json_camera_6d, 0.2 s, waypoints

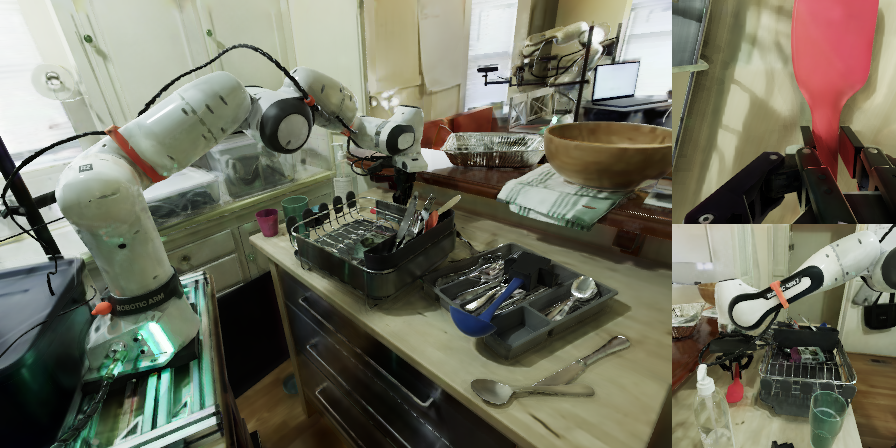R 225 -44 1129, 2 87 49, 51 -43 75, 22. Camera 515, -10 -90 -43
{"arm": {"position": [0.225, -0.044, 1.129], "rotation": [-0.863, -0.233, 0.448, 0.505, -0.431, 0.748], "gripper": 0.022}}

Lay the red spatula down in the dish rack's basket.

{"arm": {"position": [0.220, -0.050, 1.120], "rotation": [-0.858, -0.236, 0.456, 0.513, -0.413, 0.752], "gripper": 0.000}}
